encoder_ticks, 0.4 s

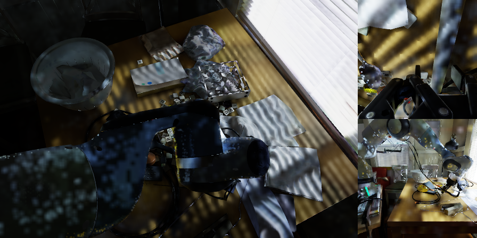R joints -33 54 8 -79 20 116 -147, 628 -212 22, -3 49 -87, -95 -28 -13, 52. Camera 439 -352 749, 34 30 -89, 65 -76 -1
1672,2665,2140,1151,2276,3370,381,52

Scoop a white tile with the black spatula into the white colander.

1665,2657,2149,1131,2274,3385,378,52
